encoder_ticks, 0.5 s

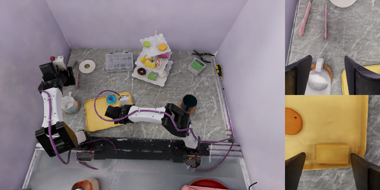R joints 74 118 85 -42 26 60, 162 92 30, 49 10 -87, 19 -98 0, 81. L joints 24 71 60 -30 11 9, 325 422 194, 76 13 -64, 17 -99 1, 57. Camera -161 -13 972, 46 1 -89, 4 -100 1
2893,3391,3016,1567,2346,2726,81,2326,2854,2731,1702,2176,2152,57

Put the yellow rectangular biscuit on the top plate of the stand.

2887,3390,2995,1589,2345,2719,82,2326,2854,2731,1702,2176,2152,57
